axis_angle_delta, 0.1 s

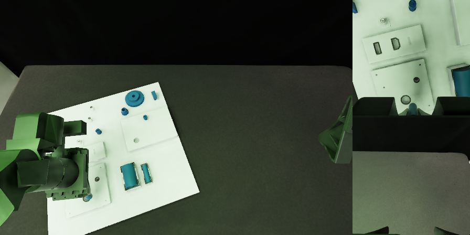R 336 -253 232, 73 -1 -68, -1 -100 1, 74. L 269 264 66, 22 3 -97, 11 -99 0, 13. Camera 201 32 567, 47 3 -88, 1 -100 -2

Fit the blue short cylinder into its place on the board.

right position: 0.0 0.0 0.0; rotation: 0.07 0.97 -0.22 0.1
left position: 0.1 0.6 -0.1; rotation: 0.00 -0.99 -0.15 3.2; gripper: 0.0
